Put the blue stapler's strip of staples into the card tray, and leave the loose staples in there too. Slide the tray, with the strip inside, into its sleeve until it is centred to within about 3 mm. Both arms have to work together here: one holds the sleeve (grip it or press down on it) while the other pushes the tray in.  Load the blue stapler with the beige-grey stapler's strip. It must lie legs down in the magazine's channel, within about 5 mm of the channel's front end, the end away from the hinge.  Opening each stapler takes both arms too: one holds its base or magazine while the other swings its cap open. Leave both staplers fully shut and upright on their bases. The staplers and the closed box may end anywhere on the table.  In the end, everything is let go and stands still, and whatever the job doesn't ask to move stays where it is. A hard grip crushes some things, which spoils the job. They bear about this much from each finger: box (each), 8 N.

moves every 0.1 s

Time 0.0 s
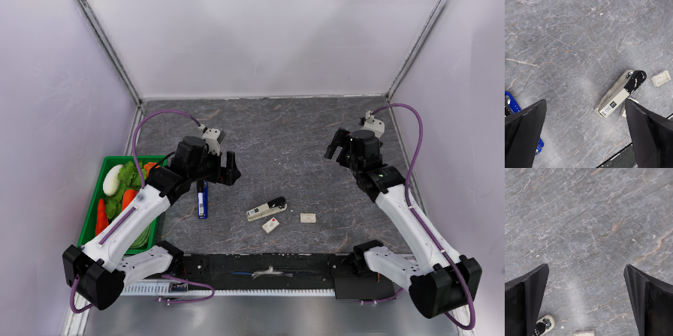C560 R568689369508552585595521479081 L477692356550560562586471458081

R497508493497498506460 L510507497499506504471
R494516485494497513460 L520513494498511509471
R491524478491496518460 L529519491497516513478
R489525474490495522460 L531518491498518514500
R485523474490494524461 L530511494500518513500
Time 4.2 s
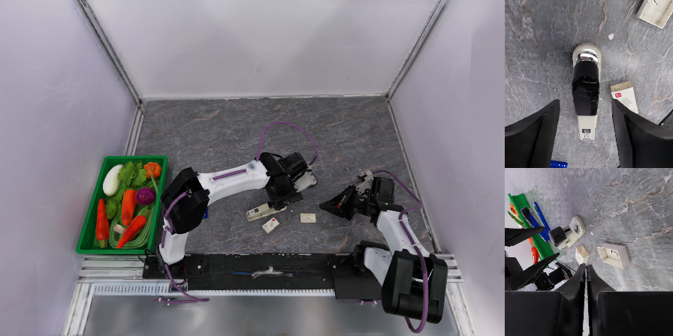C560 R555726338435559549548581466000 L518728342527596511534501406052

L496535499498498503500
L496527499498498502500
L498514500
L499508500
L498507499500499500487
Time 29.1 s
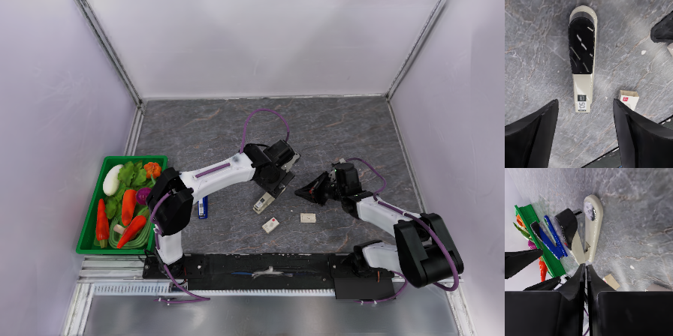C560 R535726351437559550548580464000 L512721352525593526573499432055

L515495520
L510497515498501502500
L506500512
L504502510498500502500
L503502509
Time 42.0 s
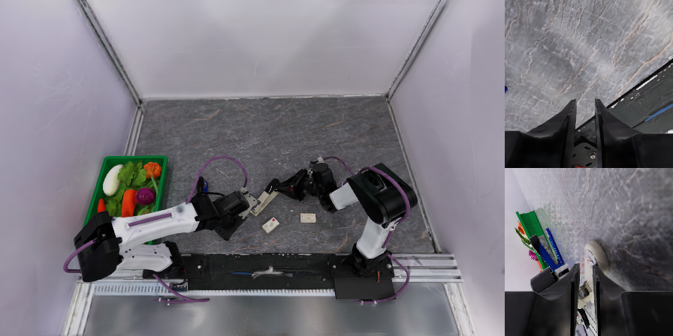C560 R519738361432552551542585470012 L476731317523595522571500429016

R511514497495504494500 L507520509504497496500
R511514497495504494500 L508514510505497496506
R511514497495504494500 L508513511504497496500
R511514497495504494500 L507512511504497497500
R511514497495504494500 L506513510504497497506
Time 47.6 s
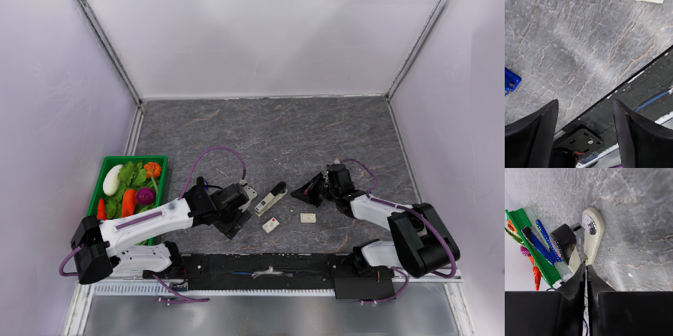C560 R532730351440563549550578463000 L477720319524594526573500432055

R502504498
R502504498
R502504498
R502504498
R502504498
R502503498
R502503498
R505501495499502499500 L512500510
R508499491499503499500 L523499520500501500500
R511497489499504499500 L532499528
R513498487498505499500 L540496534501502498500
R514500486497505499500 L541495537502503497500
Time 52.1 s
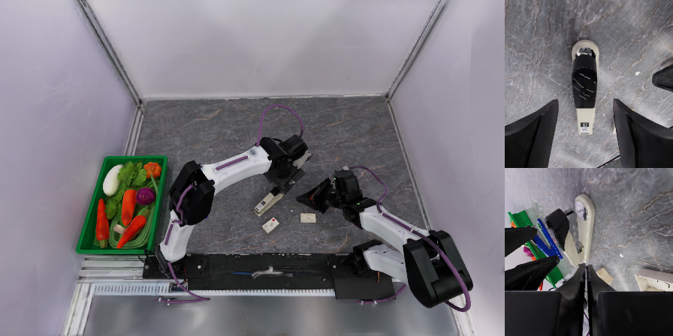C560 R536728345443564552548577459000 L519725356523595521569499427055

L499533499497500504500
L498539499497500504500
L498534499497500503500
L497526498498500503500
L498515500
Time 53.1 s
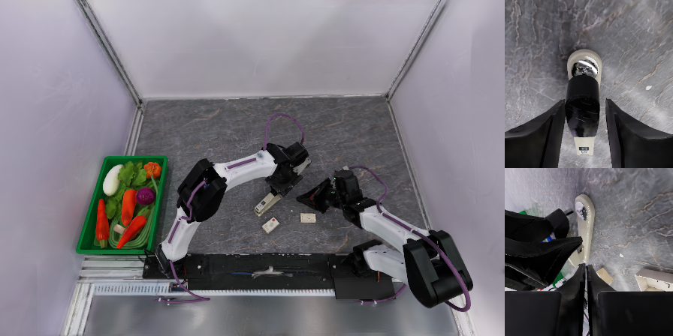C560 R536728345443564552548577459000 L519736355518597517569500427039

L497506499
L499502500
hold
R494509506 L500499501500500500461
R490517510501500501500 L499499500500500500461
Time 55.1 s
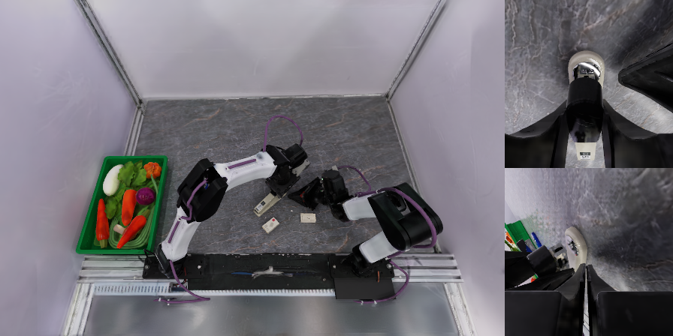C560 R530739353442562553547579460000 L518738355518597517569500427027

R499502496
R500502496
R500502496
R501502497
R500501498
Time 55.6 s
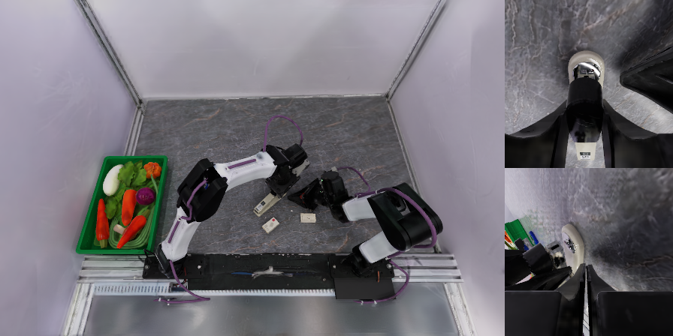C560 R530740352442562552548578460000 L518738355518597517569500427027

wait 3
R496500503
R491500506501500501500
R487500510
R484498513
R487494515502501502500
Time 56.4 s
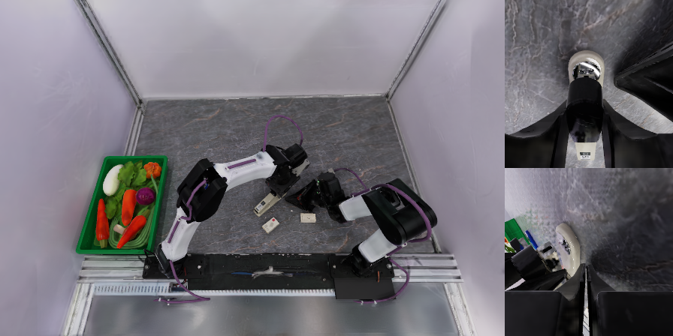C560 R527742351442563551548577459000 L518738355518597517569500427027

R490494515503501502500
R494496513503501501500
R495499513
R494500512
R495503511
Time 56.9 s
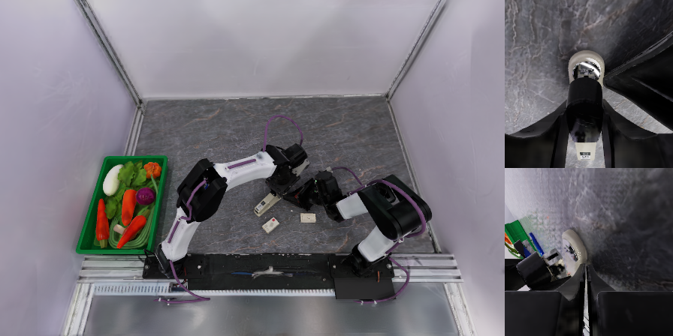C560 R526742353441561553547579460000 L518738355518597517569500427027

R496506509
R498507507
R499510505 L502500498
R501512504 L503500497
R501513503499501497500 L504500497
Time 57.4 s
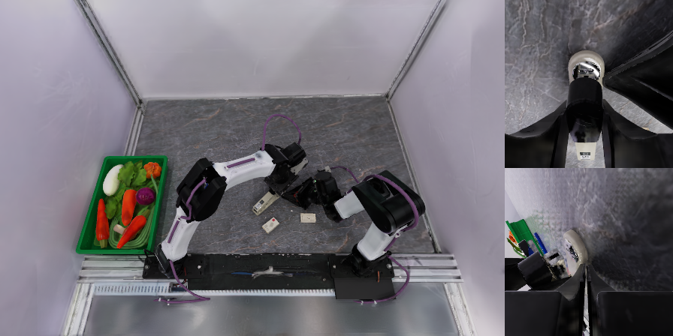C560 R524742355439558554544581462000 L517738357516597518570502428027

R502513502498501496500 L504500497
R504513501497501496500 L505500496
R504513500497501495500 L505499496
R504513500497501495500 L505500496
R504513500497501495500 L505500496
R504513500497501495500 L505499496
R504513500497501495500 L505500496
R504513500497501495500 L505500496
R504513500497501495500 L505500496
R504513500497501495500 L504499497
R504513500497501495500 L504500497
R504513500497501495500 L504500497
R504513500497501495500 L504499497
R504513500497501495500 L504500497
R504513500497501495500 L504499497
R504513500497501495500 L504500497
R504513500497501495500 L504500497
R504513500497501495500 L504500497
R504513500497501495500 L504500497
R504513500497501495500 L504499497
R504513500497501495500 L504500498
R504513500497501495500 L503500498
R504513500497501495500 L503500498
R505511499497501496500 L503500498
R505509499497501496500 L503500498
R506506498497502496500 L503500498
R506504497498502497500 L503500498
R506505497498502497500 L503500498
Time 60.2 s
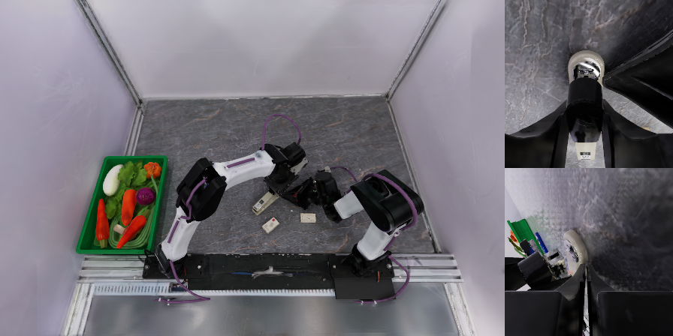C560 R524742355439558554544582462000 L517738357517597518569501428027

R505505499498502497500 L503500499
R508504497498501497500 L501500500
R511504494498501497500
R512504493498501497500
R510501495498500497500 L500499503
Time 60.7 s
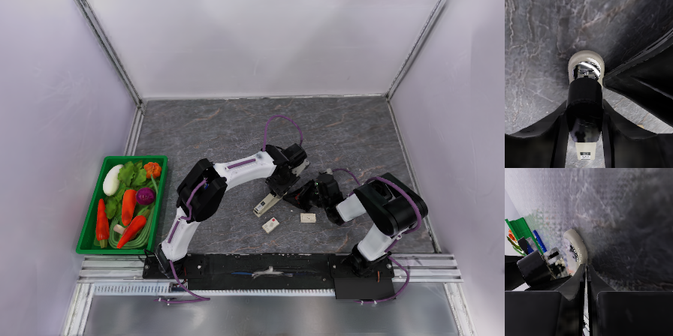C560 R525742353439558554544581462000 L518738355518597516568499427027

R509498498499499497500 L497500506
R507494502499498496500 L496500507502498502490
R504489504499497497500 L495500508503498502490
R502489506500498497500 L493500509503497503490
R500490509 L491500511504497504490
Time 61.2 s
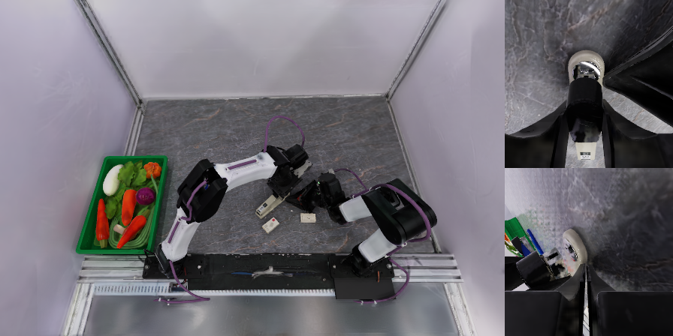C560 R528741351441562551547578459000 L521737353522597514567495426027

R499490510 L490500511504497504490
R499491510 L490500511504497504490
R499491510 L490500510504497504490
R499491510503499501500 L492500509503498504490
R499491509 L492500507503499503490
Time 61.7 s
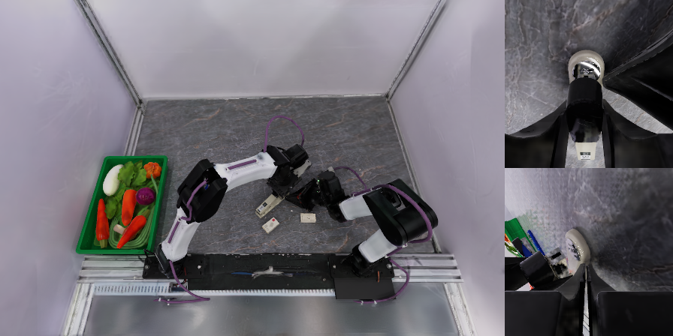C560 R528740352441562552548578460000 L520737354520597516568498427027

R499494505 L494500505501499503490
R498497501 L494502503
R499499498 L495502501
R499500498 L497502500
L499503499
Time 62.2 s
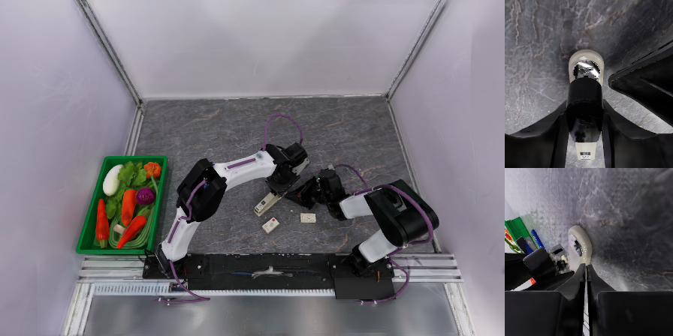C560 R527739353441561552548579462000 L518737356518597517569500428027

L500502499
L501502498
L501502499
L501503499
L501503499
L501503499
L501503499
L501502499
hold
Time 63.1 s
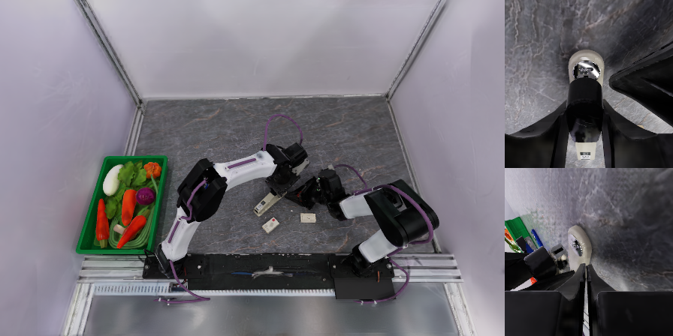C560 R527739353440561552548579462000 L518737355518597517569500428027

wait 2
R496501504
R492503507500502500500
R493503507
R494506505
R497508503
R498510504
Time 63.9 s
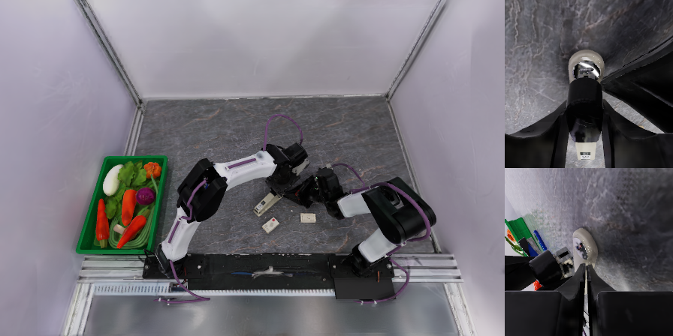C560 R526739354440561552547579461000 L518737355517597517569500428027

R497511505
R497512504
R498513503
R499514502 L502500498
R501517500 L502500498
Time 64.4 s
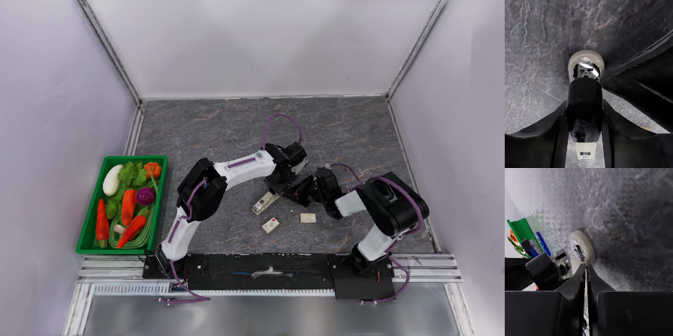C560 R524740356439559553545581463000 L517737357516597518570502428027

R502519498498501497500 L503500496
R503520497497502497500 L504500495
R504520496496502496500 L505500495
R505520495496502495500 L506500494498501497490
R505520494495502495500 L506500494498501497490
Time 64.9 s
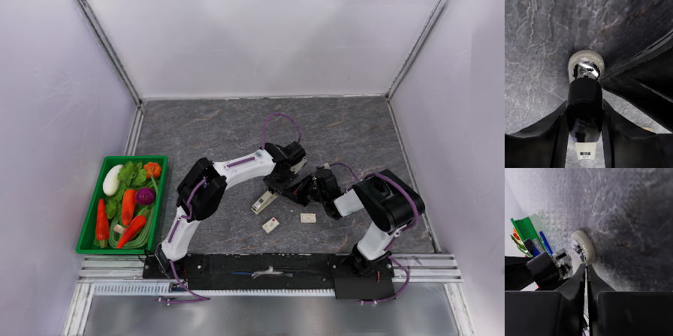C560 R523740357437556554544583465000 L516737358515597519570503429027

R506520494495502495500 L506500494498501497490
R506520494495502495500 L506500494498501497490
R505520494495502495500 L506500494498501497490
R505520494495502495500 L506500494499501497490
R506520494495502495500 L506500494499501498490
R506520494495502495500 L505500495
R506520494495502495500 L505499495
R506520494495502495500 L505499495
R506520494495502495500 L505499495
R506520494495502495500 L505499495
R506520494495502495500 L505499495
R506520494495502495500 L505499495
R500500500500500500500 L505499495
L505499495
L505499495
L505499495
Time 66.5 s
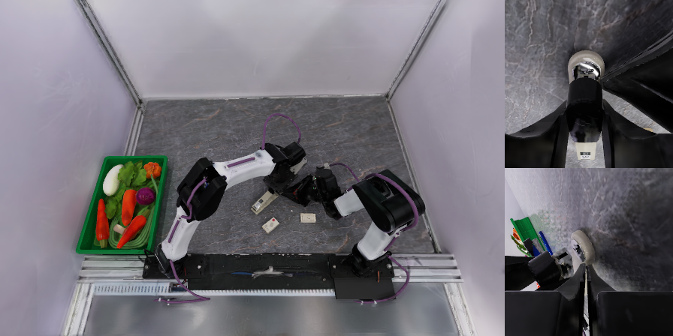C560 R523740357437556554544583465000 L516738358515597519570503429027

L505499495499501498529
R501500501 L505499496499501498529
R501499500 L505499496499501498527
R500497501 L497499506
R499497500 L497499509503498501500
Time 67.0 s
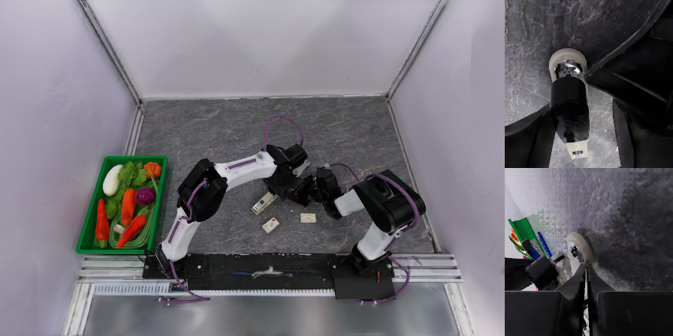C560 R524740357438557554544582464000 L519738354518597514568498427054

R499497501 L496499510504498501500
R504497497 L496499510504498501500
R509496493 L496499510504498501500
R515494487 L495488510504498501500
R519491482 L493477512505497502500
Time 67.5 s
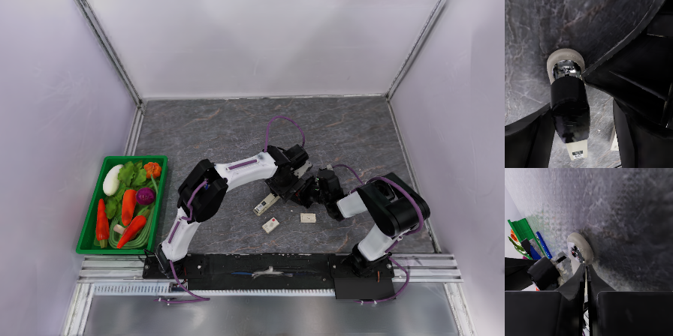C560 R526740355439558554545582463000 L520737352521597512567495426055

R521489479 L488467516506496504500
R521491476 L484458521507495505500
R516499477498497499500 L479463524508494507500
R511499478496497498500 L473462523508494508500
R508497479494498497500 L468462522508494510500
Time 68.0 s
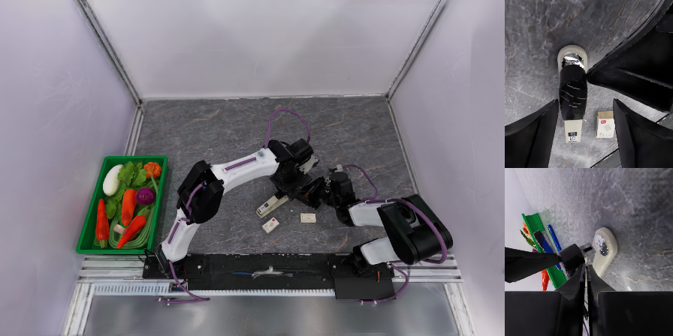C560 R532732352438553558542585468000 L526728350528596509565489425055

R508498480493498496500 L468469522508494511500
R507499484493499496500 L468476523508494511500
R506505486492499496500 L467485523508494511500
R506505489493499496500 L467490523508494512500
R505501492495499497500 L469491524509494511500
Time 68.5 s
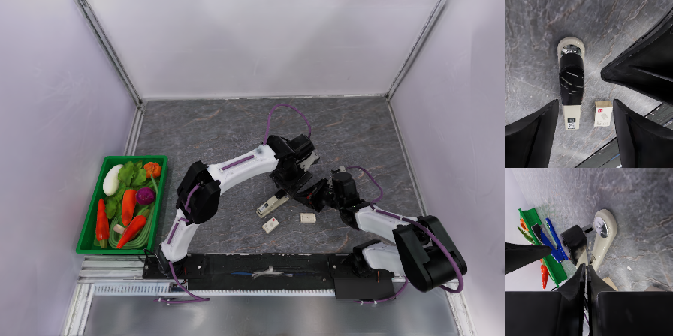C560 R533729348438556555544583465000 L525723350527596508565488425055

R504499495497499498500 L470491525509494511500
R503500497497500498500 L472491524509494510500
R502503497497499498500 L475493523509495509500
R502503498 L479496520509496508500
R501502499 L486499515508497507500
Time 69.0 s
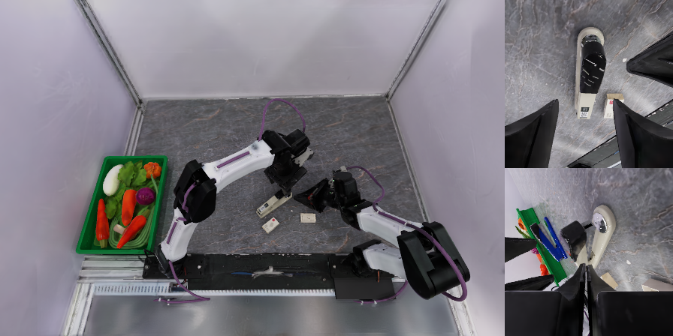C560 R534728347439558554545581463000 L520720353522597512569494427055

R501502500 L492501509506499505500
R501502500 L496503506504500503500
L499503503503500502500
L501503501
L502502500
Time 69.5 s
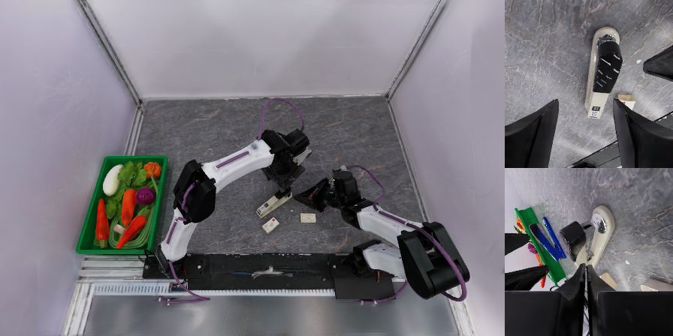C560 R534728347439559554546581463000 L517720356517597517569500428055

L502502499
L503502499
L502502499
L502502499
L502502499
L502502499
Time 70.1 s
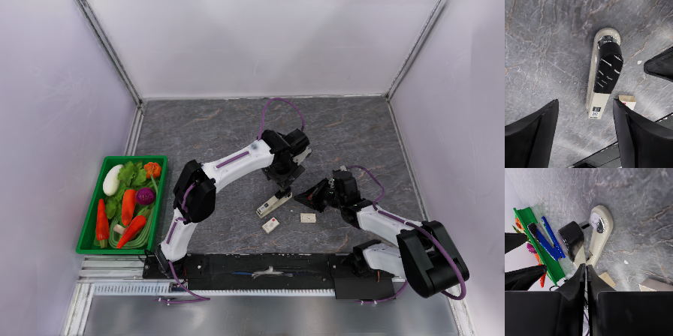C560 R534729347439559553546581463000 L517720356517597518569501428055

L502502499
L501502499
L500502499
R504485501501499500500 L509501493501506497500
R508471502501497500500 L518500487502511494500
R508470502501496500500 L517500487502511494500
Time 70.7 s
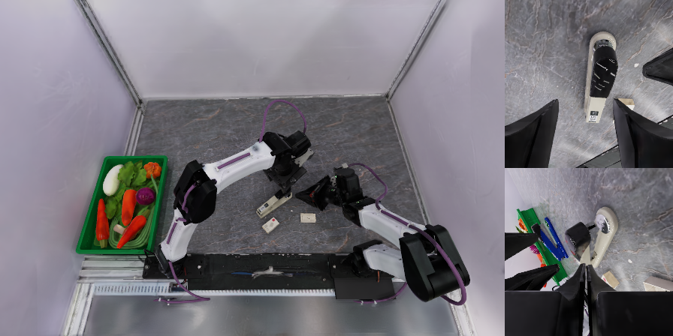C560 R536724349439558554545582464000 L520722355520596518566500425055

R517479502501490500500 L517505487502511494500
R526498498498484498500 L514510491502509495500
R537509498497479497500 L509509495501506496500
R535508497499475498500 L506505499501504497500
R521503492501476499500 L504499501500503497500
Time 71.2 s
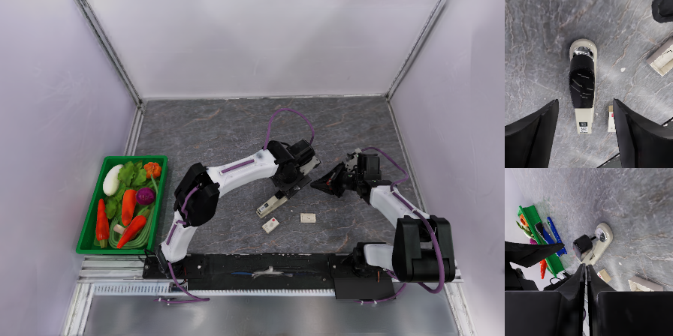C560 R549720356435559547551580469000 L524725352524595517560499420055

R515502488502476501500 L502499500
R511502486501479501500
R512502488500481502500
R511506489499485502500
R505507487498487503500 L500498499
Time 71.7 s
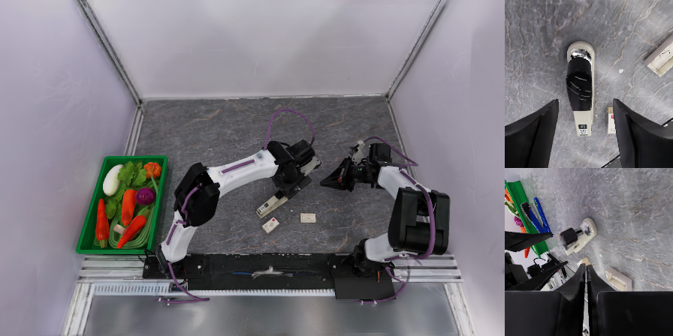C560 R557722357428559536557580481000 L524725351526595516558498419055

R501508486497490503500 L500497500
R500507488497492503500 L500497500
R501505491497493503500 L500497500
R502504493497494504500 L500497500
R502504493497494504500
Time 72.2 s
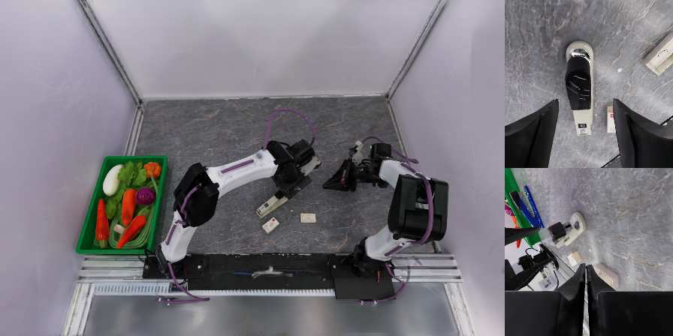C560 R559725356426560529558580484000 L525725351527595516558498418055

R500503492497495504500
R497500491497496504500
R495498491497497504500
R495497491497498504500
R495497492497499504500
